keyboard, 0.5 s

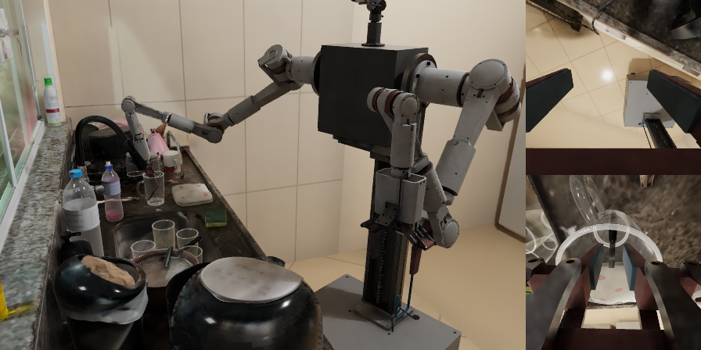R -433 641 1676, 21 97 7, -25 -1 97, 23. L 258 472 775, 3 100 -1, -68 3 73, 78. Base. Head -34 49. Camera 730, 0 34 94, 100 0 0

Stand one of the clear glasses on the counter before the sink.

R> d3 r33 l1
